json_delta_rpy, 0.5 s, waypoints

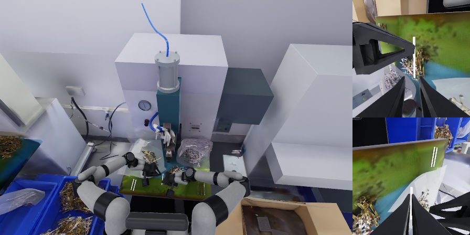R 342 43 112, 11 66 -74, 3 74 67, 2. L 379 75 139, -3 -67 -75, 4 74 -67, 20. Camera -122 -59 1201, 69 2 -72, 3 -100 0

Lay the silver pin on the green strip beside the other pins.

{"right": {"position": {"x": -2.0, "y": 1.9, "z": 1.2}, "rotation": {"roll": 0.2, "pitch": 0.5, "yaw": -0.1}, "grip": 0.01}, "left": {"position": {"x": -0.7, "y": -0.7, "z": -3.2}, "rotation": {"roll": 0.1, "pitch": 0.3, "yaw": -0.1}}}
